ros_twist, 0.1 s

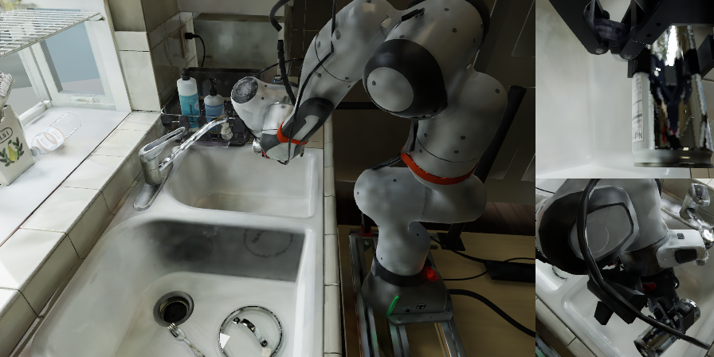R 326 -362 62, -17 -58 -79, -10 -79 60, 54. Camera 247 604 657, 9 -80 -60, -99 -11 0

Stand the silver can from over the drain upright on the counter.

twist: {linear: {x: 0.002, y: -0.029, z: 0.029}, angular: {x: -0.32, y: 0.47, z: 0.41}}
gripper: {position: 0.053}
